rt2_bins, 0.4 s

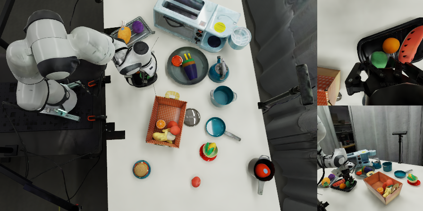R 460 143 35, -1 2 -100, 0 100 2, 77. Camera 518 -342 1285, 1 23 -97, 100 -4 0

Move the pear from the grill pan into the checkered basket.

0 128 128 129 128 128 128 32
